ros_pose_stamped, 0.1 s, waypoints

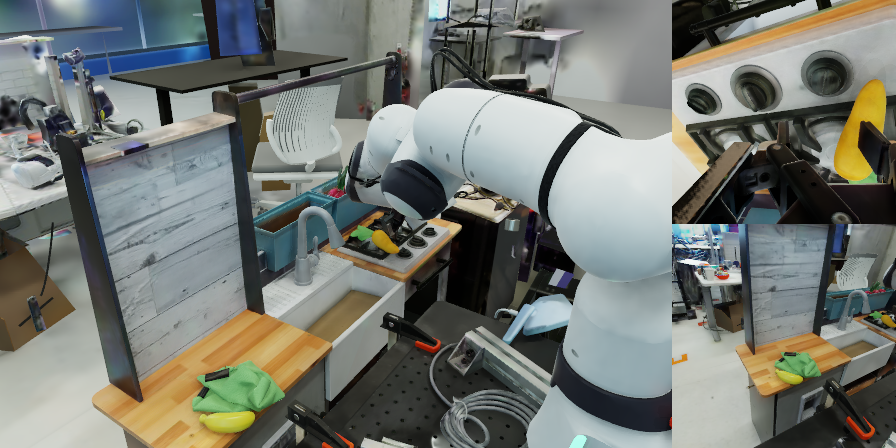R 601 -571 92, 24 -37 -90, 33 90 -28, 51. Camera -29 538 724, 55 -71 -44, -79 -61 0
pose: {position: {x: 0.6015, y: -0.5713, z: 0.0922}, orientation: {x: 0.145, y: 0.963, z: -0.170, w: 0.150}}
gripper: {position: 0.0513}

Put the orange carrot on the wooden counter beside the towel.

pose: {position: {x: 0.5904, y: -0.5692, z: 0.0949}, orientation: {x: 0.141, y: 0.963, z: -0.179, w: 0.145}}
gripper: {position: 0.0508}
